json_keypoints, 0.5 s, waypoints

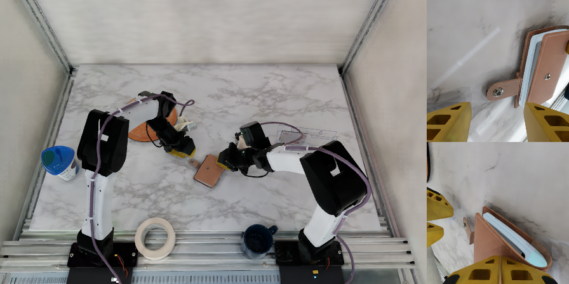R 292 -43 32, 20 69 -69, -20 -66 -72, 0. L 318 68 31, -34 -55 -76, -35 -68 64, 40. Camera -164 -6 944, 51 -2 -86, -1 -100 1
{"right": {"points": [268.2, -125.6, 115.6, 294.2, -35.9, 39.6, 290.2, -49.2, 25.2]}, "left": {"points": [359.4, 133.9, 122.9, 307.7, 47.8, 50.8, 328.7, 88.8, 11.9]}}

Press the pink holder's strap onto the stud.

{"right": {"points": [263.6, -129.1, 106.3, 287.7, -43.0, 25.6, 283.1, -56.8, 12.0]}, "left": {"points": [356.7, 126.7, 120.1, 304.5, 41.5, 47.4, 324.0, 82.6, 9.3]}}
